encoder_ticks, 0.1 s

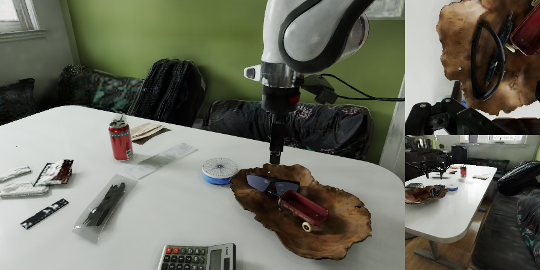R joints 9 19 0 -124 1 144 -29, 560 84 129, 0 -1 -100, -59 81 0, 88. Camera 238 556 439, 71 -57 -42, -63 -77 -3
2149,2259,2046,638,2061,3691,1714,88

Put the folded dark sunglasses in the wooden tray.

done
